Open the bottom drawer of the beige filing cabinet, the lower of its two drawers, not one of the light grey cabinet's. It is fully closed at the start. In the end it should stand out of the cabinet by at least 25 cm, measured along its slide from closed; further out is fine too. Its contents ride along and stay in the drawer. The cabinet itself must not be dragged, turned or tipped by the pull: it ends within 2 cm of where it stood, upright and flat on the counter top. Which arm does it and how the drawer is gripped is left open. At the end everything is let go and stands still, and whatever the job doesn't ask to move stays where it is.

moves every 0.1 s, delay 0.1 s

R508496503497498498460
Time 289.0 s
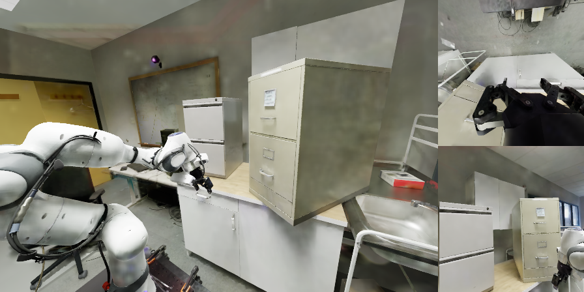C514 R479606434528594519420512559088e386527331

R516491507495495495460
R536481515488490489460
R553471523483485484460
R569466529478482481469
R578465533476480480478
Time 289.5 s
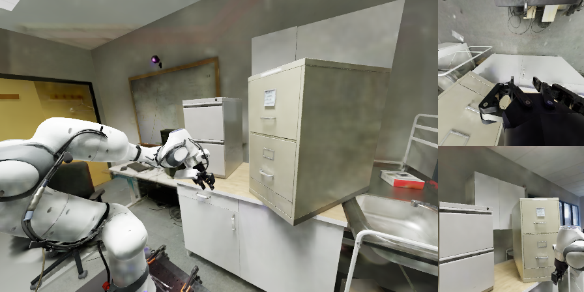C514 R489600438539591512417530547047e390523339

R584467534474480480487
R587469535474479480500
R588471534474479479500
R589472533474479479500
R588475530475479479500
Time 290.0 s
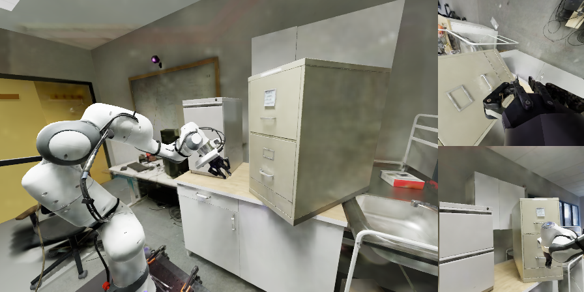C514 R514589447560580499421559515034e402516356

R587478529476480480500
R579483524479482482500
R570487521481484485500
R551491516487488489500
R536492513491492493500
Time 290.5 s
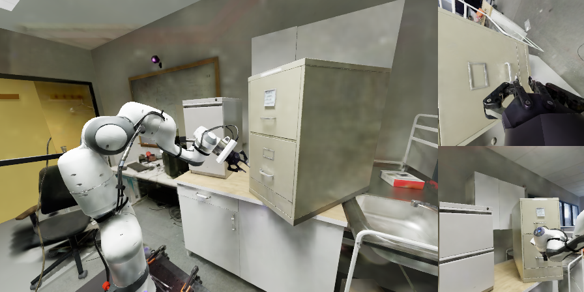C514 R541584454578563495438576480034e416514370

R522492510495495496500
R513491507497497497500
R509491506498497498500
R507492504499498498500
R507493504499498498500
